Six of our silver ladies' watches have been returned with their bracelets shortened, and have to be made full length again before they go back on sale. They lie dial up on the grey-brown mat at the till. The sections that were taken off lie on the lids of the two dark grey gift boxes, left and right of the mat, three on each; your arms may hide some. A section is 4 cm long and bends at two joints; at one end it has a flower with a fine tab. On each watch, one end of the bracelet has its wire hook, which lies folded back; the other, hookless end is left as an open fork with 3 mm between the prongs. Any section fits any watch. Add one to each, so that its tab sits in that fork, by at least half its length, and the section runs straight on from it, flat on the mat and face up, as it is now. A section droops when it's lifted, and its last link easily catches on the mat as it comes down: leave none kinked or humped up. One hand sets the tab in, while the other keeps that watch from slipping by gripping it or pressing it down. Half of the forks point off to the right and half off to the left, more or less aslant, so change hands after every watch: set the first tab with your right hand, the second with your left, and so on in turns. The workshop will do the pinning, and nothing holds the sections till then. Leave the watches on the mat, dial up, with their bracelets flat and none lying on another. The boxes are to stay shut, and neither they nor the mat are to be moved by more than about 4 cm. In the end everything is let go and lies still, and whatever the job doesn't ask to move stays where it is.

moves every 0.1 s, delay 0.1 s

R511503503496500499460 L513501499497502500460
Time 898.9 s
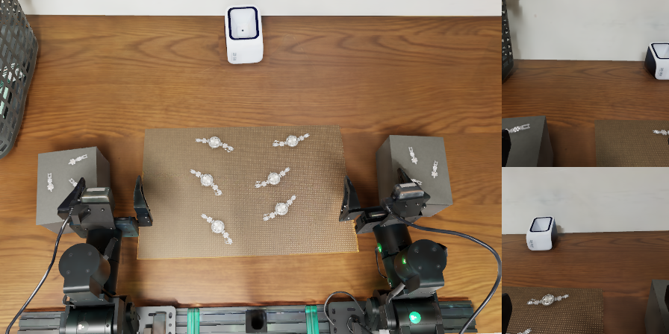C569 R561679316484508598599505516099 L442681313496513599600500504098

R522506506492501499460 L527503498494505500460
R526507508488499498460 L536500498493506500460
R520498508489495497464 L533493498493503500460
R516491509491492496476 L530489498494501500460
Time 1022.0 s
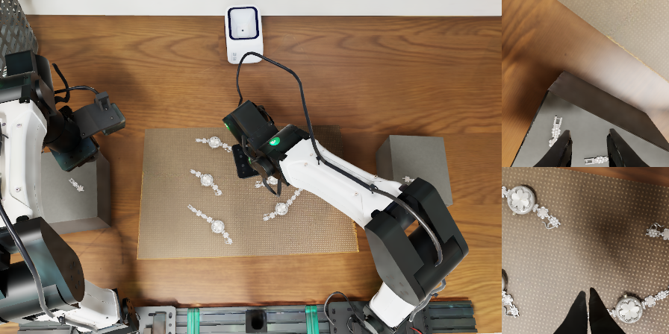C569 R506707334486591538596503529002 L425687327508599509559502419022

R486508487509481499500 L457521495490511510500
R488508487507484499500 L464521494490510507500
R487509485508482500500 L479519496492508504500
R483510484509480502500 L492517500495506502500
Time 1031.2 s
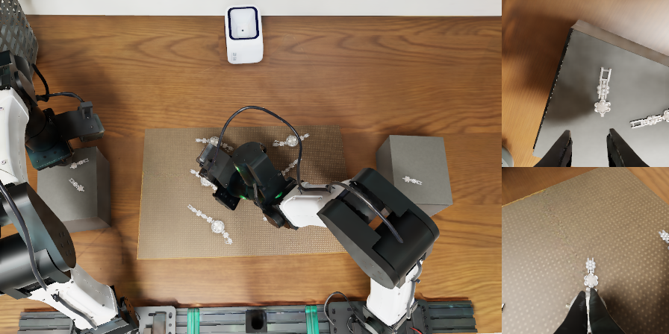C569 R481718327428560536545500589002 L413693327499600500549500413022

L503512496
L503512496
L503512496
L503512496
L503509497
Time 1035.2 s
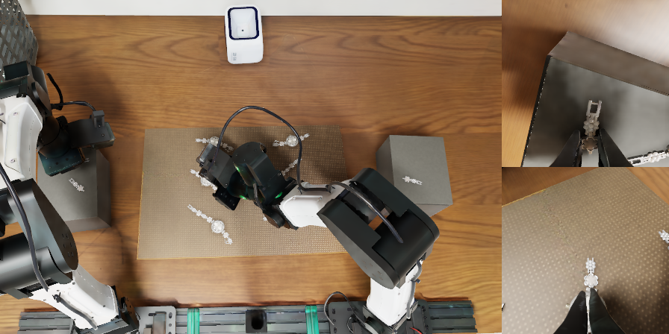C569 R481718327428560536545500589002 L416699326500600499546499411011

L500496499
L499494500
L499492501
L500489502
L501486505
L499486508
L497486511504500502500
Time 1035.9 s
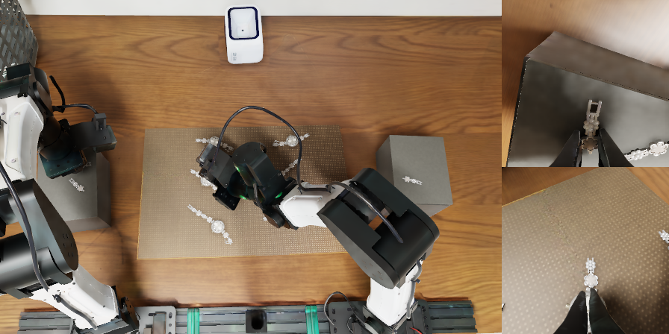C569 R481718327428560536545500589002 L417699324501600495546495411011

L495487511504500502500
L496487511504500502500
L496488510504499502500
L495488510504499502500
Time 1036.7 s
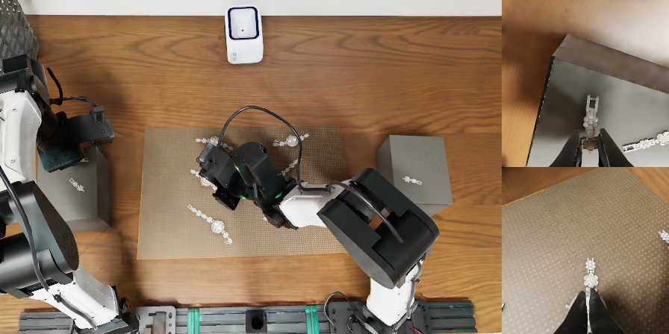C569 R481718327428560536545500589002 L417696327500600498545499411011

hold
hold
hold
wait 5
R501502500 L501490500
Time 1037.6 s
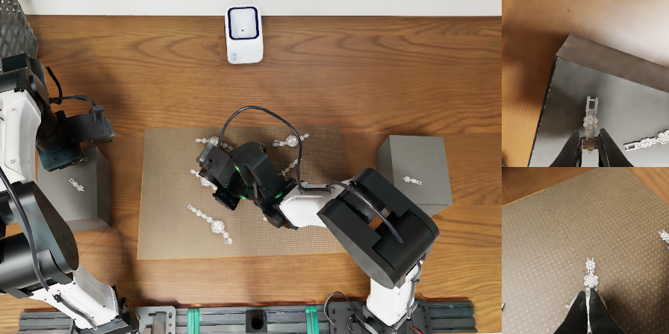C569 R481718327428560536545500589002 L417695327500600499546499411011

R502504499 L501479500
R503506498 L504479504501494501500
R503507497 L507485507502488501500
R505509496 L513493507501481501500
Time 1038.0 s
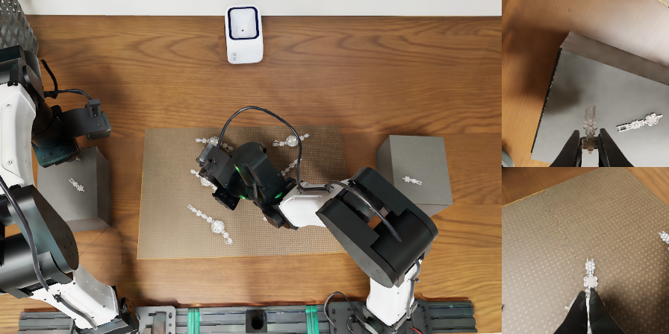C569 R480718328428559536545500589002 L417690327500600498548498413011

R507511495 L517497508500477501500
R508513494 L519499508500474502500
R509514493 L518501508499472502500
R510514493 L518501508499471501500
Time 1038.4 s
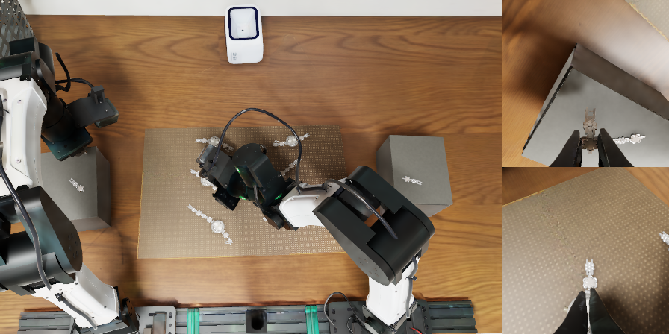C569 R480719328428558537545500589002 L422688329499600499566500425011

R510514493 L517502508499470501500
R509512494 L517502508500470502500
R508510495 L518502508500470502500
R507508496 L517503508499470502500
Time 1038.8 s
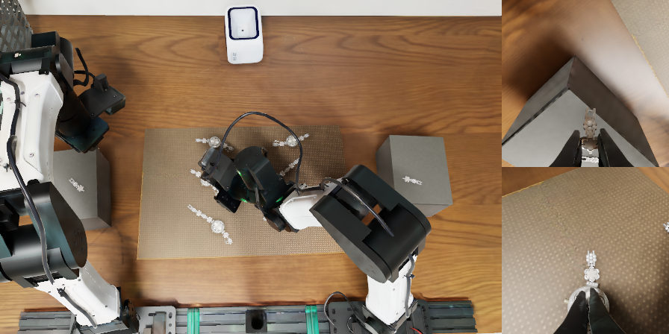C569 R481721327428558537545500589002 L428689332499600498584500446011

R507508496 L516504508499470502500
R507507496 L515507507499470502500
R506507496 L515507506500470502500
R505507497 L515509506500470502500
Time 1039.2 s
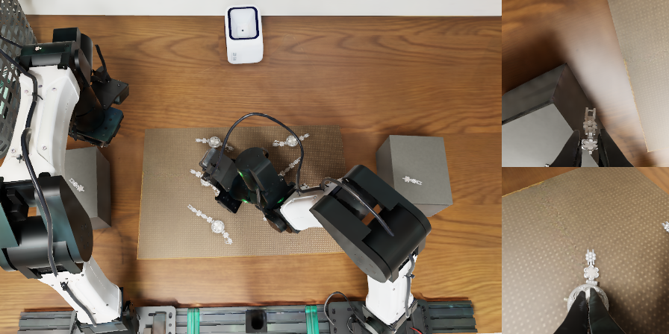C569 R481721327427558537545499589002 L434690334499600496596500472011

R505507497 L514510506500470502500
R505506497 L513513507500470502500
R504506497 L513515508500470502500
R504506497 L513517507500471502500
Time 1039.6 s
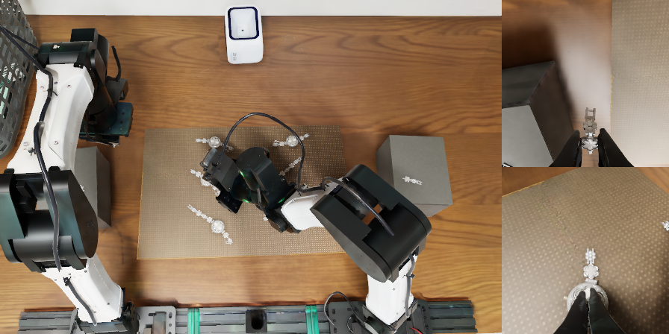C569 R482721327427558537545500589002 L438692335499600495600502501011

R504506497 L513518506500471502500
R504506497 L513518504499471502500
R504506497 L513520502498471501500
R504506497 L513522501498471501500
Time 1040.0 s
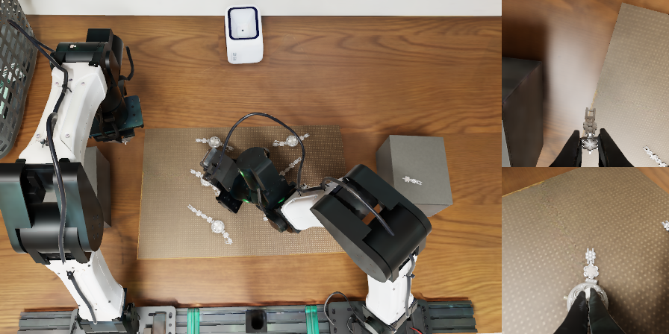C569 R482721327427558537545500589002 L442696339498600496596503529011

R504506497 L513522501498471501500
R504506497 L514523499497471501500
R504506497 L514524498497470501500
R504506497 L514524498497470501500
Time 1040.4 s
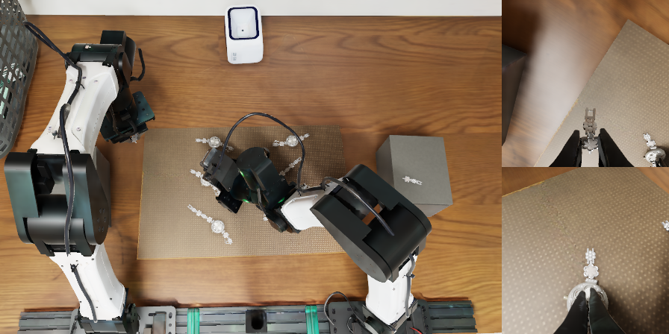C569 R482721327427558537545500589002 L445700341498600496584504555011

R504506497 L515524497497470501500
R504506497 L515524498497471501500
R504506497 L515524497497471501500
R504506497 L514525496497474500500
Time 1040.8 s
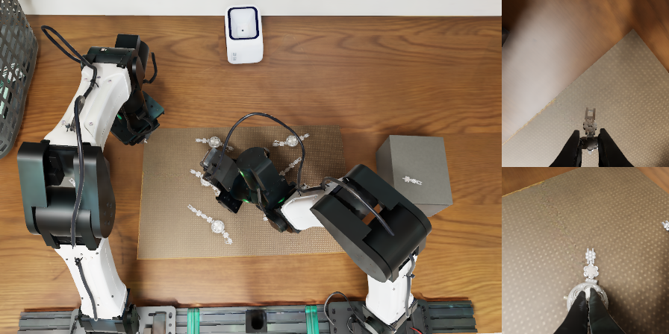C569 R482721327427558537545500589002 L449705343498600495564505576011

R504506497 L514526494497477500500
R504506497 L515529490496485500500
R504506497 L517532487496492500500
R504506497 L518529484496496500500
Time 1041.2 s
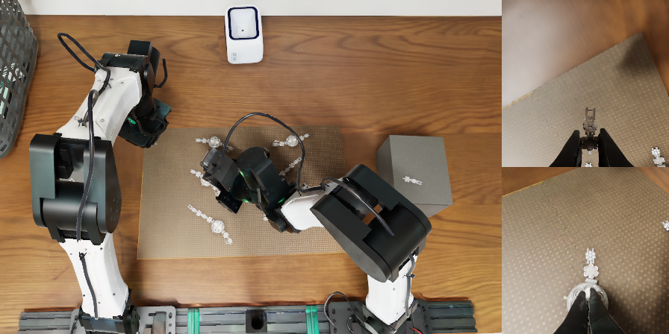C569 R482721327427558537545500589002 L453711344499600496547504588011

R504506497 L518524483496498501500
R504506497 L517518483497499501500
R504506497 L516516485
R504506497 L513514485
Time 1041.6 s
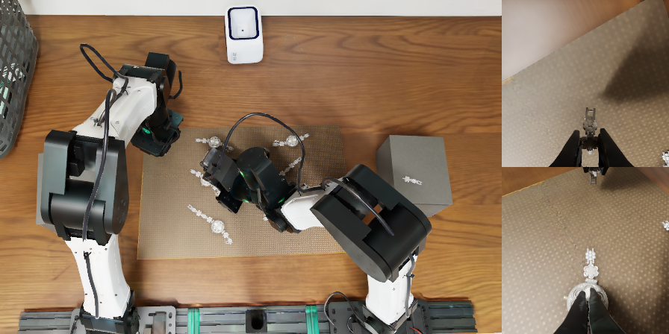C569 R482721327427558537545500589002 L459717341499600494545506589011

R504506497 L512512486499499500500
R504506497 L512511486
R504506497 L513509486
R504506497 L512506488501500500500
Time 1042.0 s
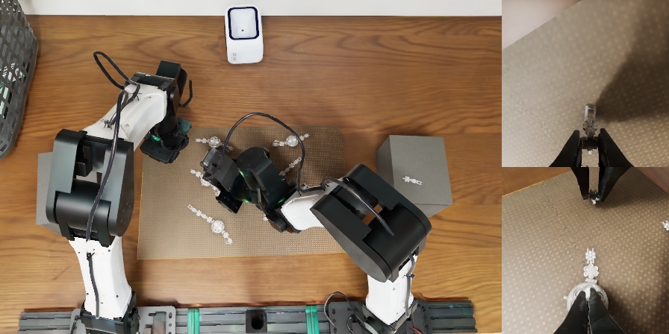C569 R482721327427558537545500589002 L463720339499600494545506589011

R504506497 L511505489
R504506497 L507503490
R504506497 L507502491502500500500
R504506497 L507501491
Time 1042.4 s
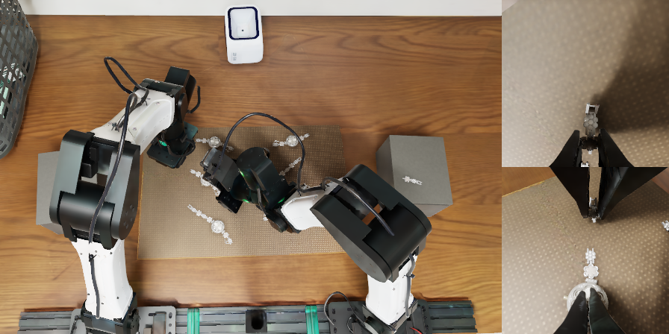C569 R482721327427558537545500589002 L466722337499600494545506589011

R504506497 L506499491
R504506497 L507497492503501500500
R504506497 L508496493504501499500
R504506497 L507496493503501500500
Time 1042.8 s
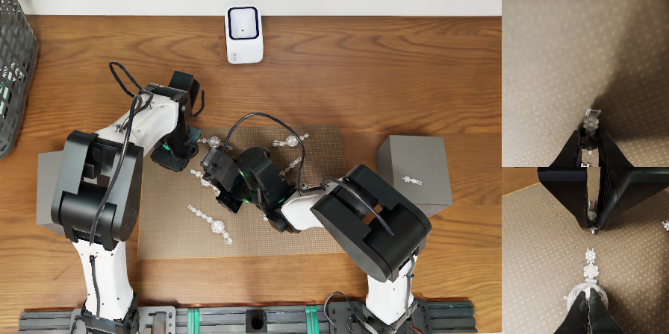C569 R482721327427558537545500589002 L468723336499600495544505590011

R504506497 L505496493
R504506497 L502497495
R504506497 L501497495
R504506497 L501496495
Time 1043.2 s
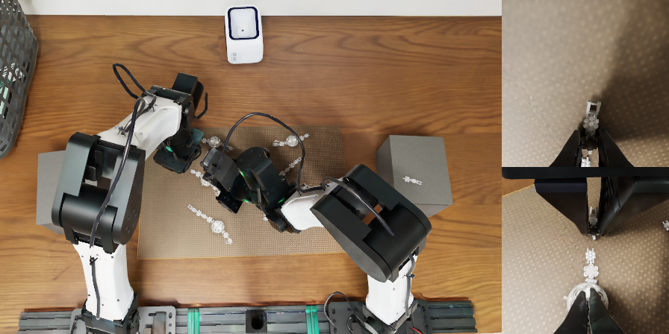C569 R482721327427558537545500589002 L469723336499600496544504590011

R504506497 L501496495
R504506497 L501496497
R504506497 L500498499
R504506497
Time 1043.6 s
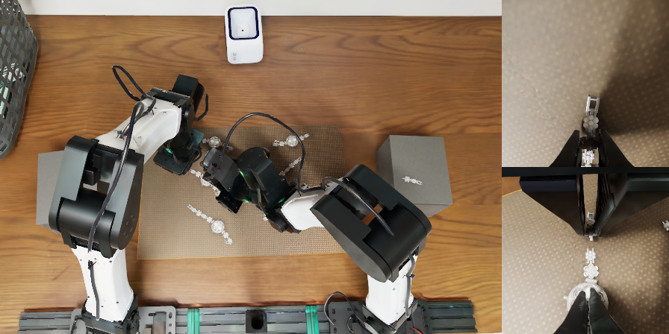C569 R482721327427558537545500589002 L469722335500600497545503589011

R504506497
R504506497
R504506497
R504506497
R504506497
R504506497
R504506497
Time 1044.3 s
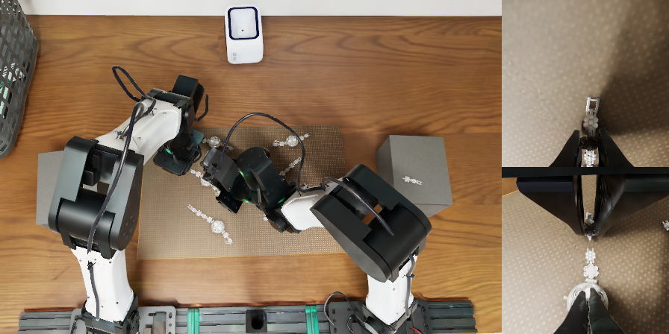C569 R482721327427558537545500589002 L469722335499600497545503589011

R504506497
R504506497 L503501498
R504506497 L505503497
R504506497 L504503497
R504506497 L502502498
R504506497 L500502500
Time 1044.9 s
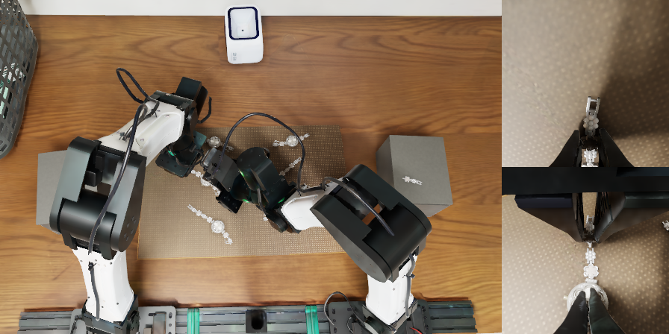C569 R482721327427558537545500589002 L470723334499600497546503589011

R504506497
R504506497
R504506497
R504506497
R504506497
R504506497
R504506497
R504506497
R504506497 L501502499
R504506497 L501503498
R504506497 L501503498
R504506497 L501503498500500500500
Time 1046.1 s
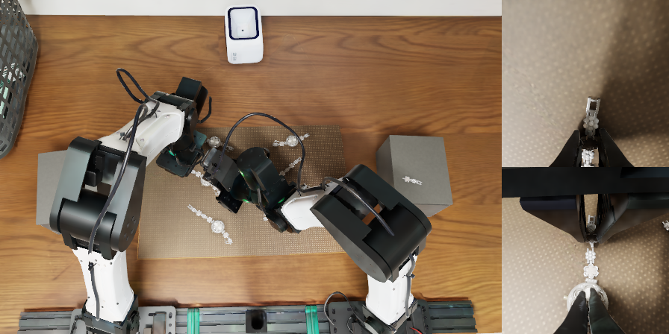C569 R482721327427558537545500589002 L470723334499600498545502589011

R504506497 L501503498
R504506497 L501502497
R504506497 L500502497
R504506497 L500501497
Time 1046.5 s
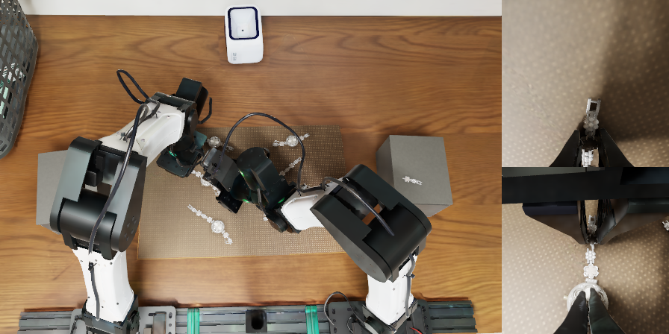C569 R482721327427558537545500589002 L471723334499600499545501589011

R504506497 L500501498
R504506497 L500501498
R504506497 L500501498
R504506497 L500501498
R504506497 L500501498
R504506497
R504506497
R504506497
R504506497
R504506497
R504506497
R504506497
R504506497
R504506497
R504506497
R504506497
R504506497
R504506497
R504506497
R504506497 L498500501
R504506497 L496499502
R504506497 L493498504
R504506497 L491496507499501500500
R504506497 L488494509499502500500
R504506497 L486492511498503500500
R504506497 L486492514
R504506497 L491493517
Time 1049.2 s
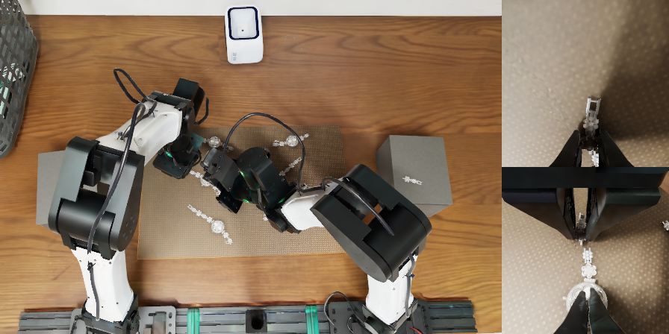C569 R482721327427558537545500589002 L468723333498600495546505589011

R503506498 L492492517501503499500
R503506498 L491492517
R503505498 L490492518
R503506497 L489492517501502499500
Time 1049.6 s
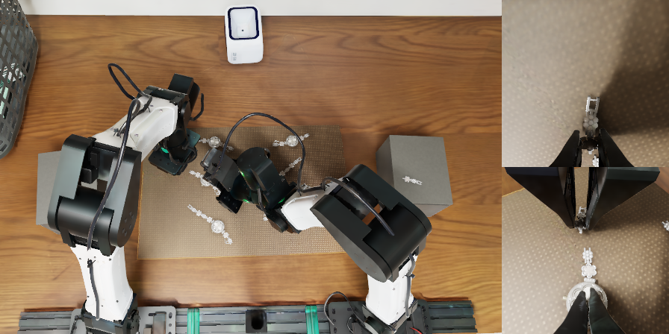C569 R482721327427558537545500589002 L466722334498600493548507588011

R503505498 L492492516
R503505498 L494494516
R503505497 L496495514
R503505498 L496495513
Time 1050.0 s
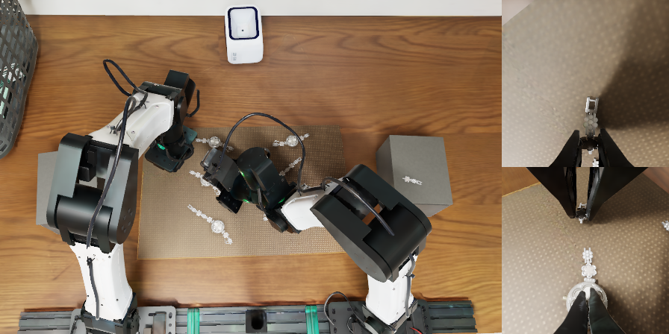C569 R482721327427558537545500589002 L465721335498600492549508587011

R503505498 L496495513
R503505498 L496495513
R503505498 L497496510
R503505498 L498498506
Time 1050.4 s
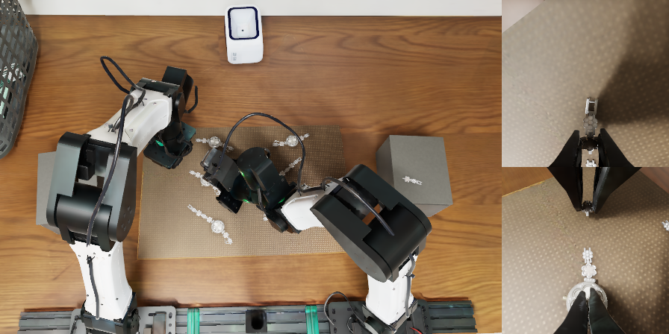C569 R482721327427558537545500589002 L464720337498600494549506587011

R503505498 L500499503
R503505498
R503505498
R503505498
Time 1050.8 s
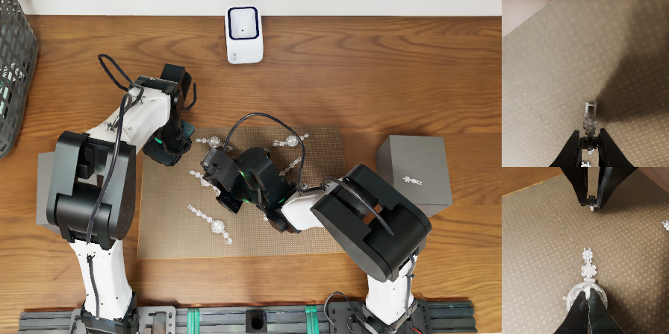C569 R482721327427558537545500589002 L464720338499600494549506587011

R503505498 L503503498
R503505498 L506506497501500499500
R503505498 L509507495
R503505498 L510507491501500500500
R503505498 L510507488
R503505498 L512505488501500500500
R503505498 L512504488
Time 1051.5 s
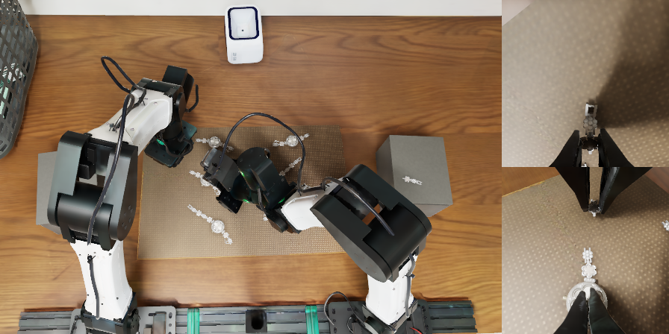C569 R482721327427558537545500589002 L465721338499600495550505587011

R503505498 L510502490503499500500
R503505498 L508499492503498500500
R503505498 L507496493
R503505498 L506494495
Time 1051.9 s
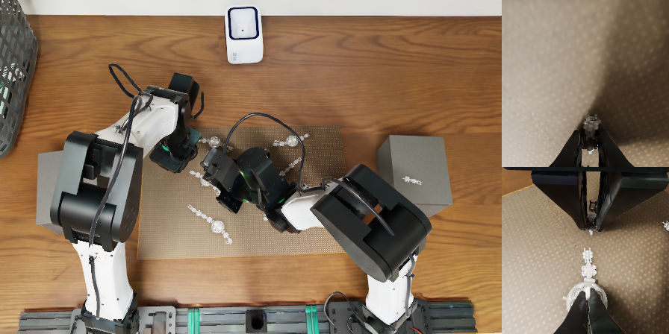C569 R482721327427558537545500589002 L467723336499600495550504587011

R503505498 L506494495
R503505498 L505494495
R503505498 L504495497
R503505498 L502497499
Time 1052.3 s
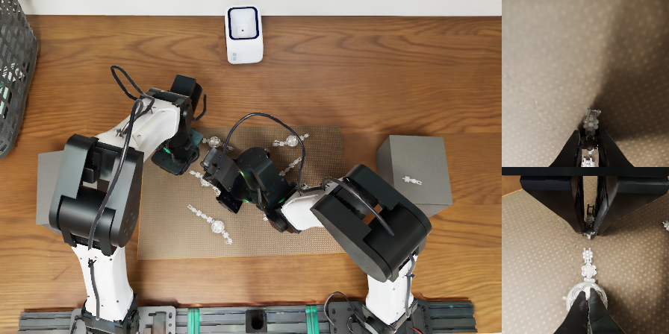C569 R482721327427558537545500589002 L468723335499600497549503587011

R503505498
R503505498
R503505498
R503505498
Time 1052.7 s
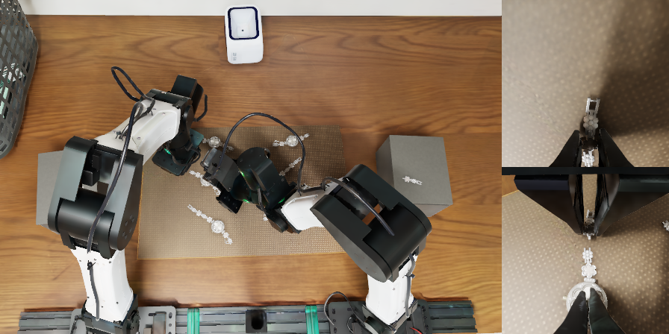C569 R482721327427558537545500589002 L469722335500600497549503587011

R503505498
R503505498
R503505498
R503505498
R503505498 L501500498500498500500
R503505498 L503501496500496500500
R503505498 L503501496500496500500
R503505498 L502501498500497500500
R503505498 L500501499
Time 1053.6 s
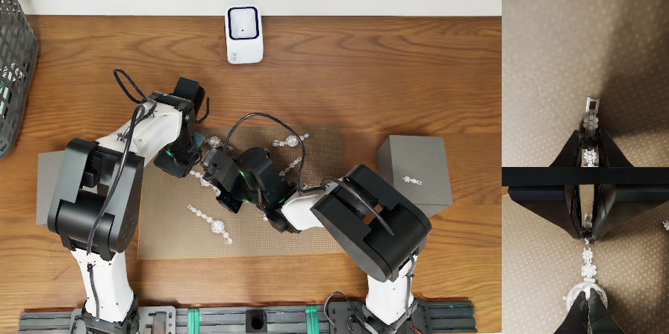C569 R482721327427558537545500589002 L470722334499600498547502588011

R503505498
R503505498
R503505498
R503505498
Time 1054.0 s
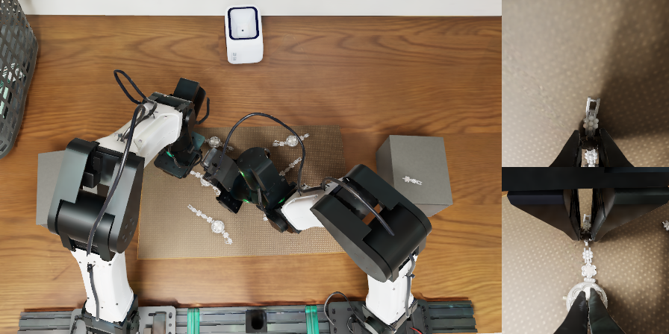C569 R482721327427558537545500589002 L470723333499600498546502589011

R503505498
R503505498
R503505498
R503505498
R503505498 L501502499
R503505498 L502503498
R503505498 L502503499
R503505498 L502502500
R503505498
